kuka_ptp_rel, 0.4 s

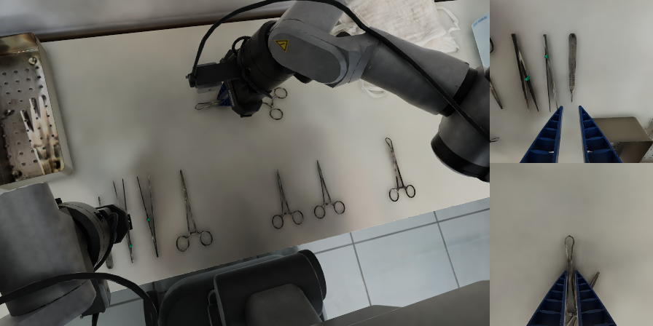R joints -66 -18 61 -51 108 -61 38, 430 30 15, 2 32 -95, 100 5 3, 10. L joints -62 90 -97 -135 -133 -50 11, 240 298 76, 13 0 -99, -2 100 -1, 21. Camera 191 172 703, 14 -22 -97, -23 -96 18

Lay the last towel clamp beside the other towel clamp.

R: PTP_REL {A1 0.17, A2 -0.29, A3 -0.06, A4 -0.55, A5 0.10, A6 0.12, A7 0.35}
R: GRIP(0.0)
L: PTP_REL {A1 0.14, A2 0.03, A3 -0.09, A4 0.05, A5 -0.22, A6 0.13, A7 -0.03}
L: GRIP(22.3)
